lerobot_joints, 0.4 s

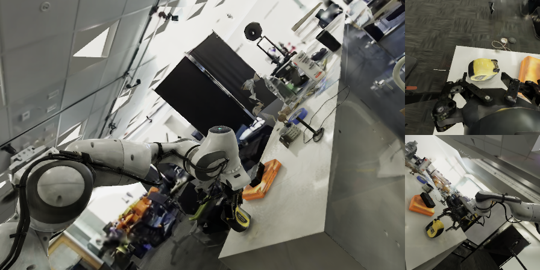R joints 5 30 8 -103 42 120 57, 578 271 66, -21 61 -77, 94 33 0, 88. Camera 200 -521 405, 56 83 -6, 53 -41 -74
{"j1.pos": 5.3, "j2.pos": 30.1, "j3.pos": 8.0, "j4.pos": -103.5, "j5.pos": 41.9, "j6.pos": 119.9, "j7.pos": 56.7, "grip.pos": 100}

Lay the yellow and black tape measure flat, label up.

{"j1.pos": 6.5, "j2.pos": 31.8, "j3.pos": 9.2, "j4.pos": -105.3, "j5.pos": 43.7, "j6.pos": 124.1, "j7.pos": 55.4, "grip.pos": 99}
